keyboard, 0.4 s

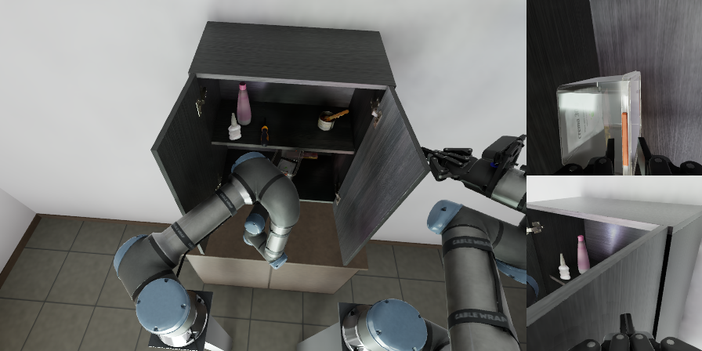R 419 534 445, -54 34 77, 82 0 57, 0. L 93 1083 737, 35 23 91, 10 -97 20, 24. Camera 1180, 2 82 57, 100 -2 0

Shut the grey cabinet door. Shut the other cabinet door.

R> x1 L> a31 r98 s41 i2 e3 j16
